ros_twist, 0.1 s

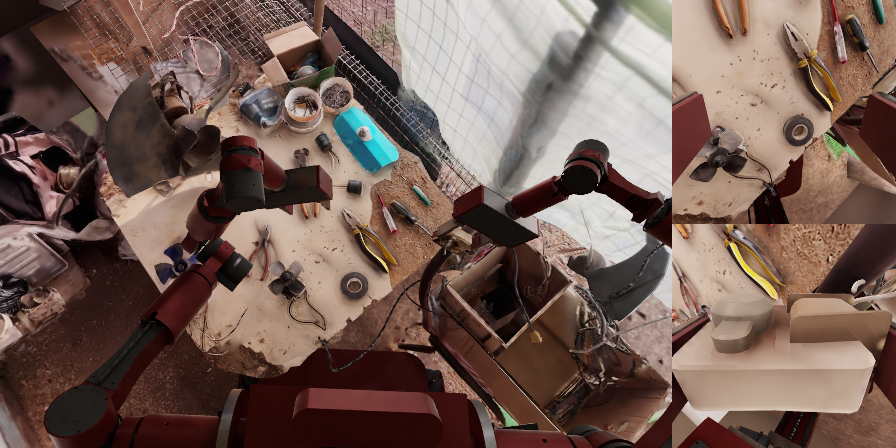R 421 -217 187, -6 51 -86, -19 -85 -49, 74. L 464 105 225, 13 -32 -94, 2 -94 33, 78. Camera 43 43 1106, 40 0 -92, 4 -100 2

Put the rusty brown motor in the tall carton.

right_twist: {linear: {x: -0.058, y: -0.249, z: -0.003}, angular: {x: -0.49, y: -0.62, z: 1.41}}
right_gripper: {position: 0.033}
left_twist: {linear: {x: 0.000, y: 0.000, z: 0.000}, angular: {x: 0.00, y: 0.00, z: 0.00}}
left_gripper: {position: 0.079}
